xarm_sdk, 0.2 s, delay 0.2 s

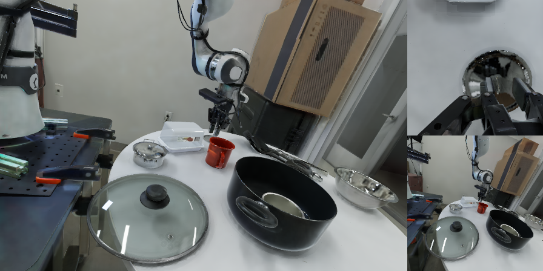R 594 288 40, -3 1 -100, -41 91 2, 25. Camera 274 -510 335, 31 88 -35, 94 -22 27
arm.set_servo_cartesian([594.1, 287.8, 39.9, 178.7, -1.3, -156.1])
arm.set_gripper_position(261)

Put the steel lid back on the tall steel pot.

arm.set_servo_cartesian([609.3, 291.6, 35.5, 180.0, -0.2, -156.6])
arm.set_gripper_position(265)
